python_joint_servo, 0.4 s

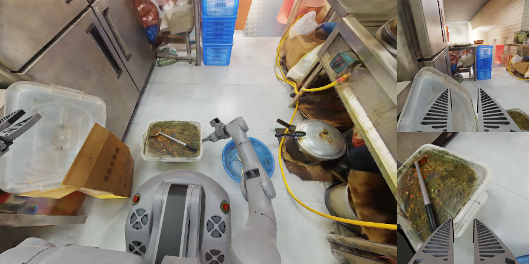R joints -17 -25 -29 -72 1 -62 58, 572 -122 299, 16 51 -85, 64 -71 -30, 44. L joints 87 34 -93 -135 -57 62 -44, 383 518 815, 96 -14 -23, -16 -98 -6, 59. Camera 125 -138 1208, 48 7 -87, 7 -100 -4
right.servo_j([-0.297, -0.435, -0.503, -1.253, 0.015, -1.078, 1.014])
right.gripper.move(0.044)
left.servo_j([1.518, 0.600, -1.621, -2.350, -1.001, 1.087, -0.768])
left.gripper.move(0.059)

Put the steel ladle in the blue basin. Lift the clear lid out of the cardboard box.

right.servo_j([-0.225, -0.372, -0.597, -1.261, -0.016, -1.104, 1.024])
right.gripper.move(0.045)
left.servo_j([1.604, 0.728, -1.718, -2.191, -1.084, 1.118, -0.763])
left.gripper.move(0.060)
